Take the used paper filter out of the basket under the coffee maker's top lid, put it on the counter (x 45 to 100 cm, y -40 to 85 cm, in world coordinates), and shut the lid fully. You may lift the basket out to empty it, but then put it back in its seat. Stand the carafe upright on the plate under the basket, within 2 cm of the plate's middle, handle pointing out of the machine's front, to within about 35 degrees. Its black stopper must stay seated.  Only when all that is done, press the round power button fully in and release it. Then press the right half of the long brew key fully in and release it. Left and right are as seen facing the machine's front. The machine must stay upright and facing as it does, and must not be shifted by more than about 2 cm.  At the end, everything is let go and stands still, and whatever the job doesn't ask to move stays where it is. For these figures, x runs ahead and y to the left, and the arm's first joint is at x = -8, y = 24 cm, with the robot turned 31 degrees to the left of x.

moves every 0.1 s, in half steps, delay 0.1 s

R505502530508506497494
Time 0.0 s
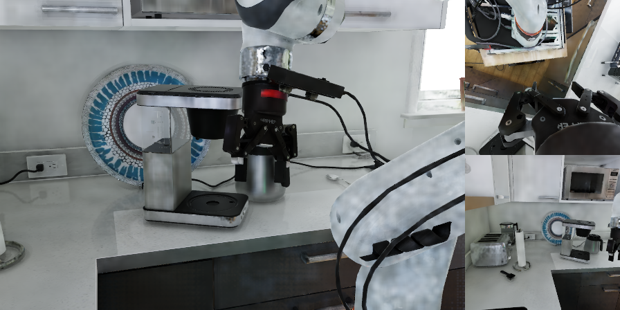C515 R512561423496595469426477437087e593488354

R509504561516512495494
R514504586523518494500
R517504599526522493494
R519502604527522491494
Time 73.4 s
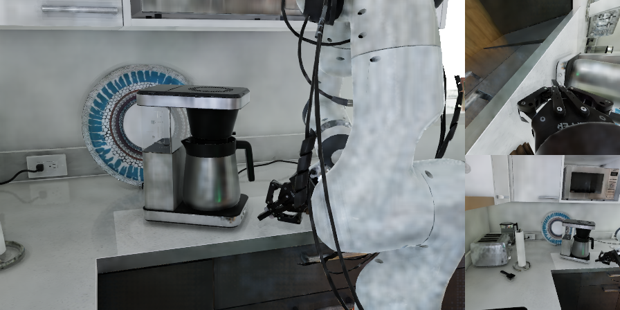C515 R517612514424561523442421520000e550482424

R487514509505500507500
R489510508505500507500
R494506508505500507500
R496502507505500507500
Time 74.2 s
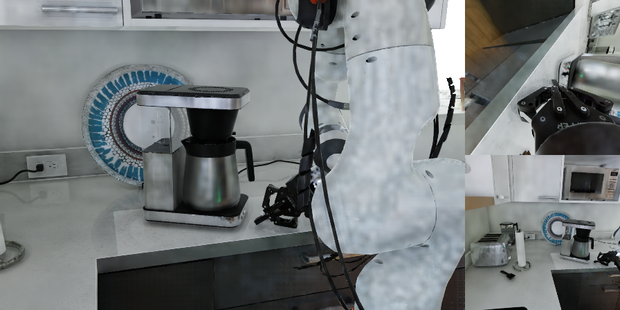C515 R515615515424560523443420519000e548483427

R499498502504500506500
hold
hold
hold
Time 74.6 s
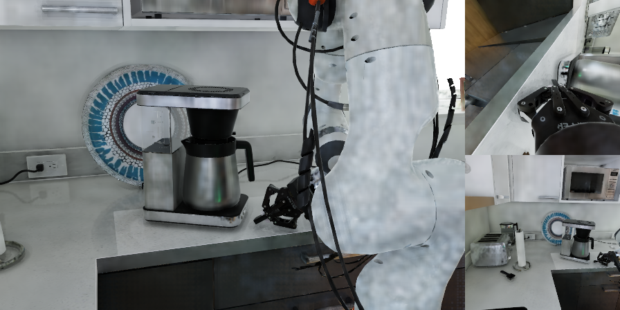C515 R514615515422558524445418517000e548484428

hold
hold
hold
hold
hold
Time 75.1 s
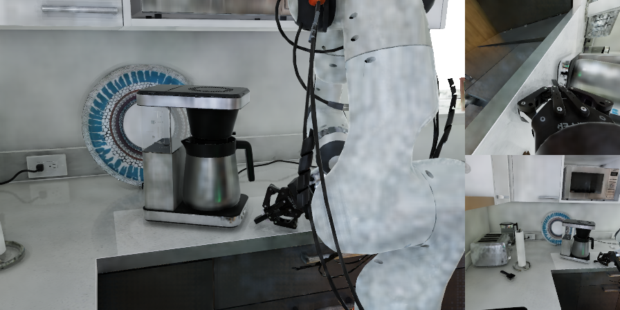C515 R515615515422557524445418517000e549484428

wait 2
R486498502
R475496505
R474496507
R474498507
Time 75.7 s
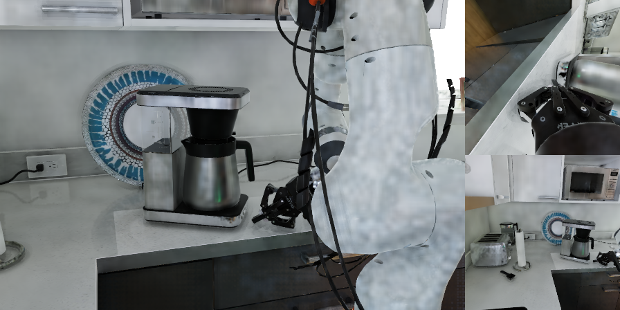C515 R513614515421556524446417517000e548484428

R478500507
R481502506
R484504505498504495500
R484506505496504494500
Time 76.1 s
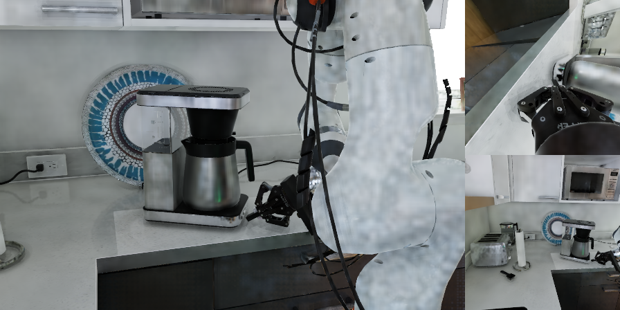C515 R510613516420555524447417516000e548484428

R483508507496504494500
R481508506496504494500
R487508507496504494500
R493508505496504494500
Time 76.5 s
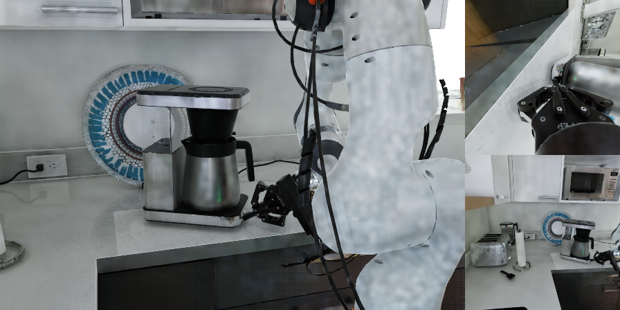C515 R507613516420555524447417515000e547484428

R493508505496504494500
R493508505496504494500
R493508505496504494500
R493508505496504494500
R492508503496502495500
R492504503
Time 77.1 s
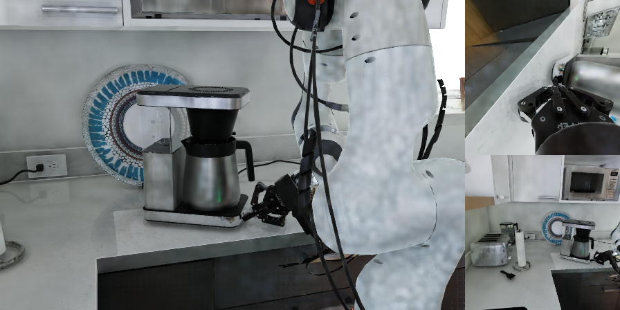C515 R507614517421557525446418516000e547484427

R490502502
R490502502
R508500497
R525500495
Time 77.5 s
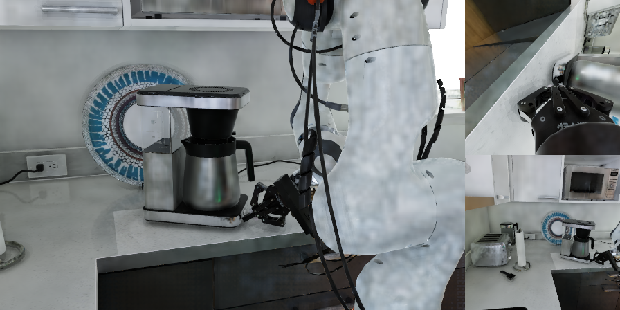C515 R507614517422557525445418517000e547484427

R536500514507504495500
R545498530514508489500
R539500529513506491500
R533498532517508489500
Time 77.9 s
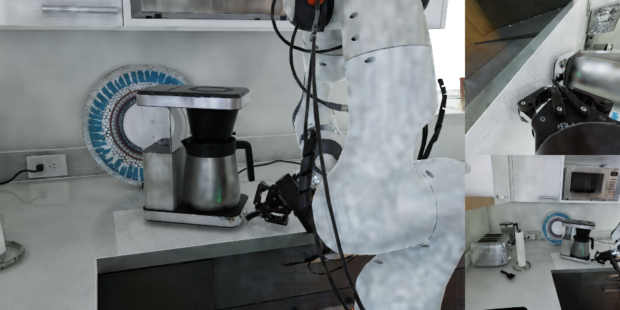C515 R510614519424558528444419517000e547484427

R529500535517508489500
R527502536518508487500
R524502532515506488500
R522504527514504489500
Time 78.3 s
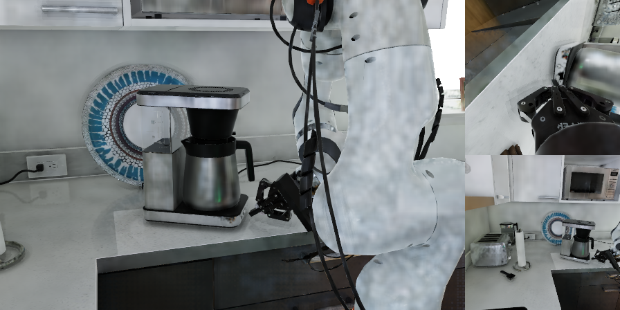C515 R512613525428560536441420514000e546484427

R521506520511502492500
R518506518511502492500
R514506516509502491500
R510506516509502491500
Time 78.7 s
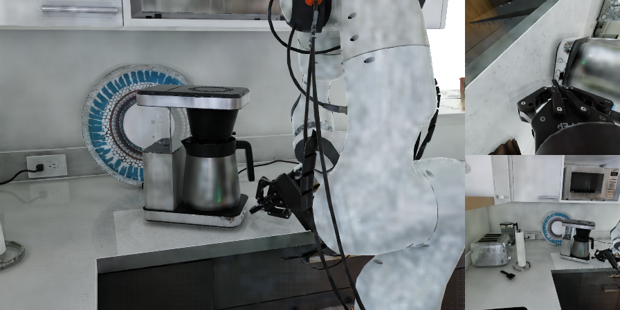C515 R512613528430560539439421512000e545484428

R505506516508502493500
R508506511507500495500
R512508506505500494500
R518508505505500496500
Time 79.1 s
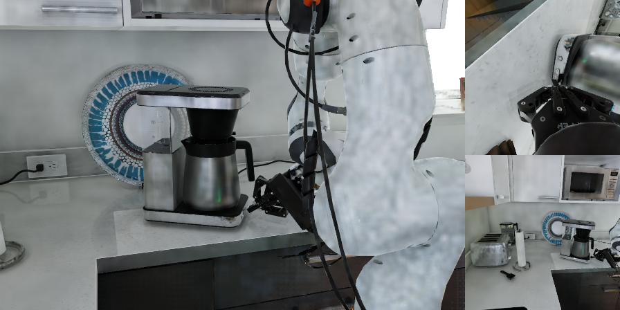C515 R511613530431560541439422511000e544485428

R519506503505500496500
R517504502505500496500
R518504500505500496500
R515504501
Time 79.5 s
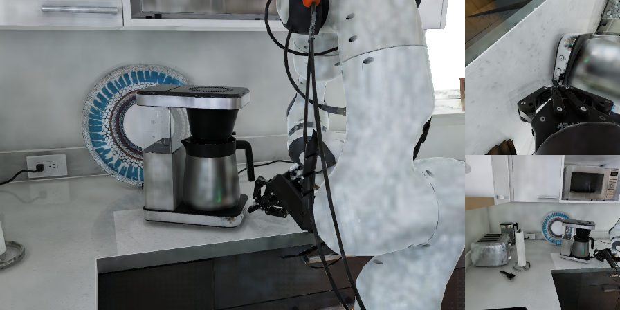C515 R511613530432560542438423511000e544485428

R513502500
R510500498
R507500499
R504498497
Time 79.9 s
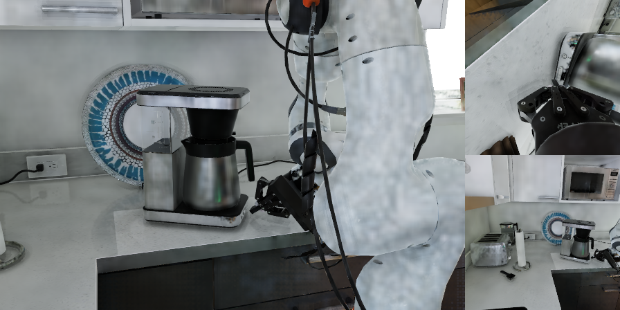C515 R513614531433561543437423510000e544485429

hold
R498498495
R498498495
R497498496
R497498496
R497498496
R497498496
R496496498
R498496499
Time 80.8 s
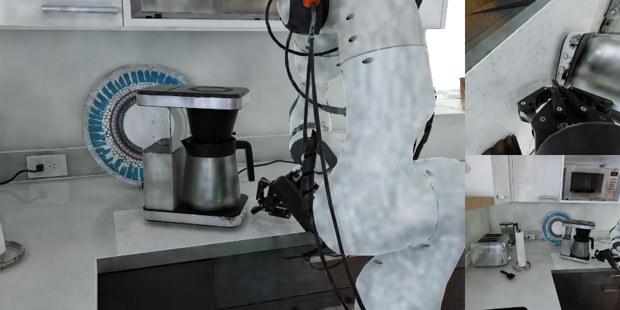C515 R513614531433561543437423510000e544485429

R498496499
R498496499
R498496499
R498496499
R498496499
R493496501
R488496501
R483498503
R480498503
R479500505
R481500506
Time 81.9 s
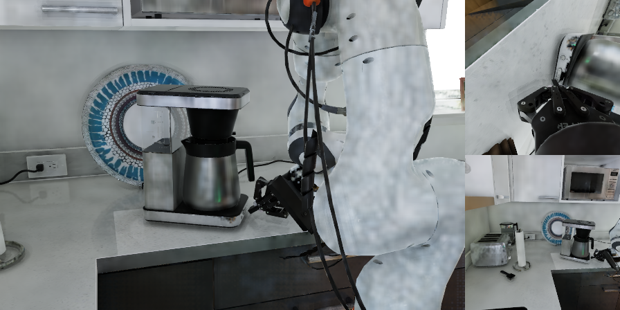C515 R511613530432560542437423510000e544485428

R487502507
R493502510
R494502508
R494502508
R494502508
R494502508
R494502508
R494502508
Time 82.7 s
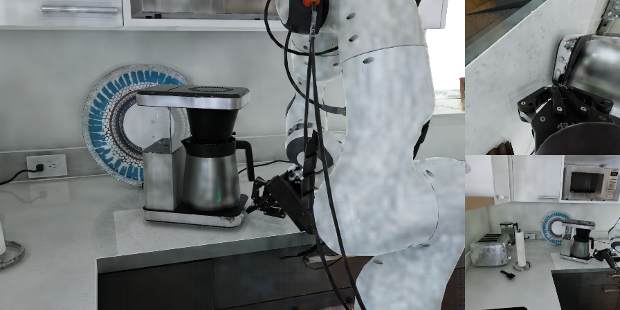C515 R510613530432560542437423510000e544485428

R494502508
R495502506
R493500505
R493500505
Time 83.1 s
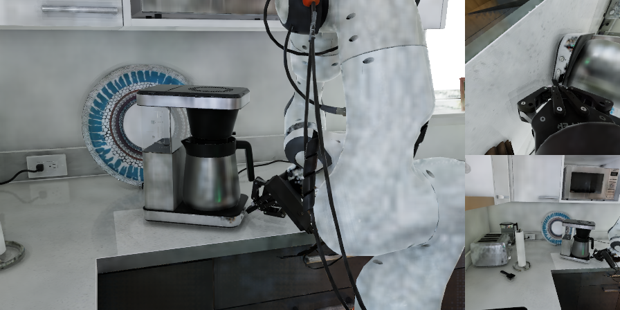C515 R510614531433561543437423510000e544485428

R493500505
R515500501
R536500496
R558494487
R576488478
R588466455499498502514
R592446435498496504509
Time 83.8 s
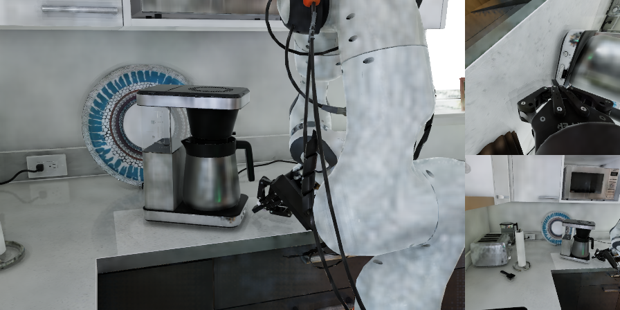C515 R516613531435562544435424510001e545484427

R583420417499496506531
R571400404498498508522
R555386396498498508540
R545378390496498507540
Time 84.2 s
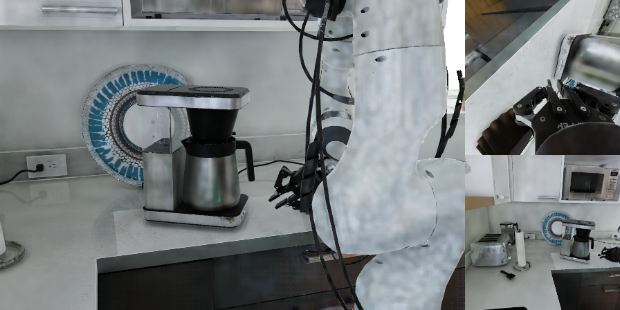C515 R528604525435562544435425509025e552479418

R529410412496500507540
R520444434497500505531
R514480451496500503523
R514504464494500499514
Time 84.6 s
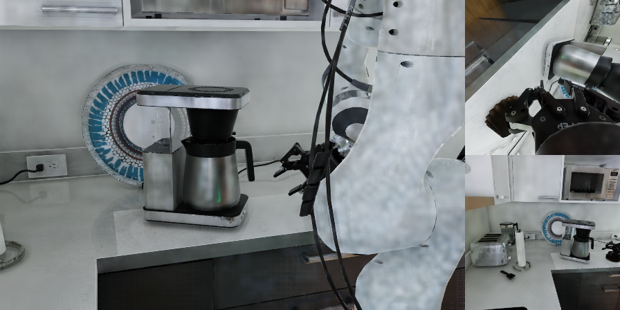C515 R531590516433559544437423507059e559473402

R514512473492500498506
R515512479492500498500
R513506484
R512500490
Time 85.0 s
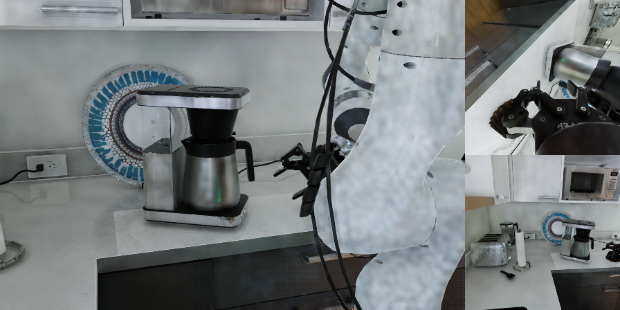C515 R531591513433561543436423509069e559473400

R507496495
R502494496
R498496499
hold
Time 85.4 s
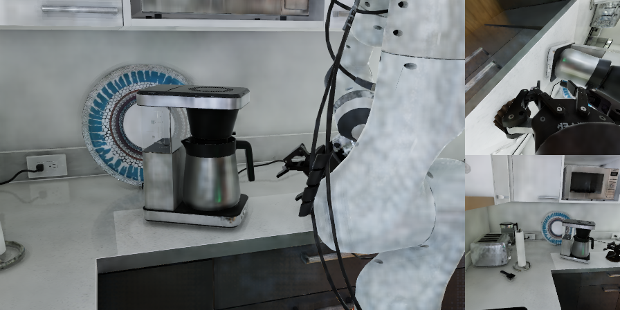C515 R533591512433561542436423510069e560473399

hold
hold
hold
hold
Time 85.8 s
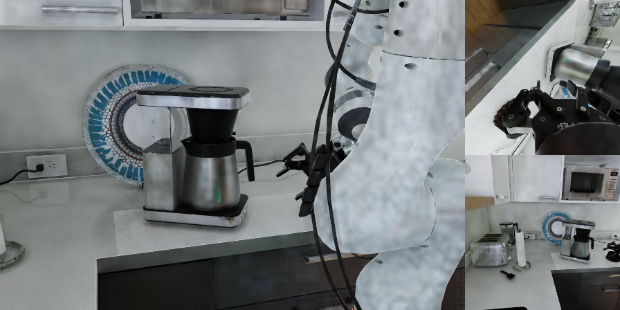C515 R533591512433561543437423510069e560473399

hold
hold
hold
hold
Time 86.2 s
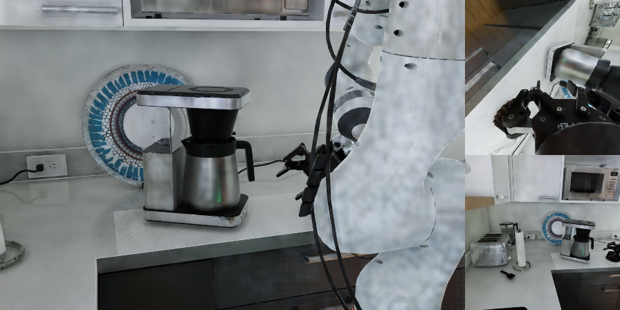C515 R533591512433561543437423510069e560473399

hold
hold
hold
hold
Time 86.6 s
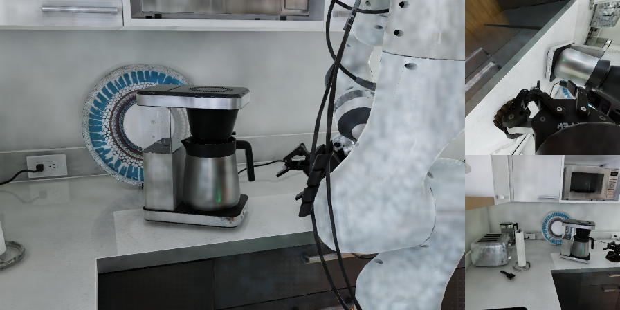C515 R533591512433561543437423510069e560473399

done
